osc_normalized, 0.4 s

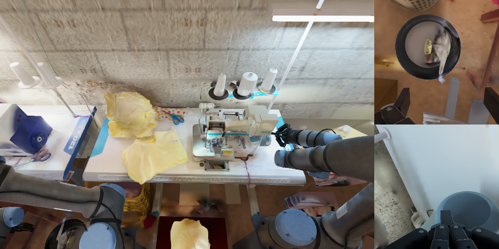R 467 -473 882, 66 33 -67, -75 27 -61, 0. L 133 890 617, 0 0 -100, -1 100 0, 87. Camera -110 47 1725, 63 -4 -78, -7 -100 0

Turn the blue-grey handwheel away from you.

[0.081, -0.008, -0.037, 0.000, 0.000, 0.000, 1.00, 0.000, 0.000, 0.000, 0.000, 0.000, 0.000, -0.99]
